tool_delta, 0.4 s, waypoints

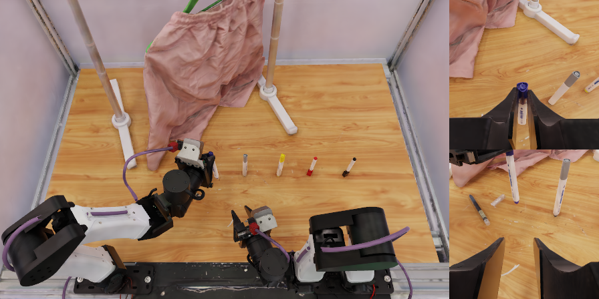R 16 873 322, -37 1 93, 93 4 37, 34. L -64 828 458, 38 13 92, 92 -14 -36, 11. Camera 979, -2 86 50, 100 3 0

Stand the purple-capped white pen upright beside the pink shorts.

R498501499501499499501 L488490507507509511489
